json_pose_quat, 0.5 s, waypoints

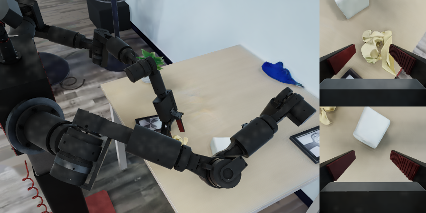R 619 -407 105, 0 24 -97, 100 3 0, 86. L 444 -206 74, 19 -31 -93, -84 -54 1, 84. Camera -9 -903 985, 35 66 -66, 89 -46 0
{"right": {"position": [0.619, -0.407, 0.105], "rotation": [0.087, -0.692, -0.711, -0.087], "gripper": 0.086}, "left": {"position": [0.444, -0.206, 0.074], "rotation": [0.093, 0.862, -0.471, 0.161], "gripper": 0.084}}

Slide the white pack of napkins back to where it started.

{"right": {"position": [0.619, -0.408, 0.105]}, "left": {"position": [0.438, -0.190, 0.126], "rotation": [0.092, 0.861, -0.473, 0.165], "gripper": 0.085}}
